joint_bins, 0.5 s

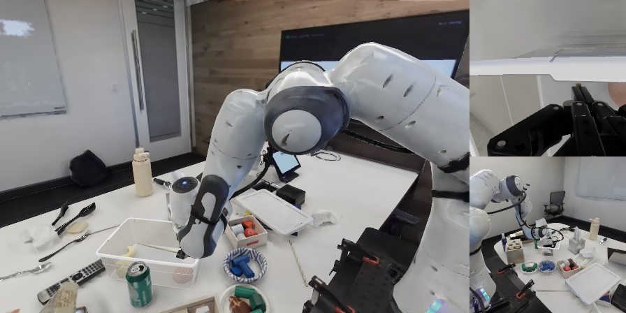R joints 36 63 -19 -100 6 170 -8, 637 155 40, 24 -18 -96, -46 85 -27, 3. Camera 79 545 657, 63 -70 -35, -74 -68 3

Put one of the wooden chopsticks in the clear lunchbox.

129 129 127 128 128 127 129 59
